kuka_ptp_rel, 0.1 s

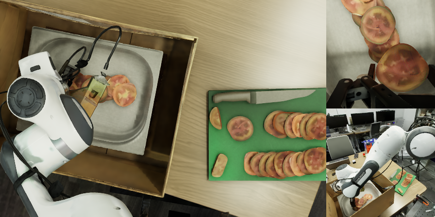R joints 12 39 24 -104 -16 138 -29, 520 376 122, -8 6 -100, -95 31 9, 75. Camera 670 83 1256, -13 4 -99, 15 -99 -6

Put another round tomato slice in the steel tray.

PTP_REL {A1 0.62, A2 1.78, A3 -0.62, A4 0.89, A5 -0.29, A6 1.05, A7 0.32}
GRIP(75.4)
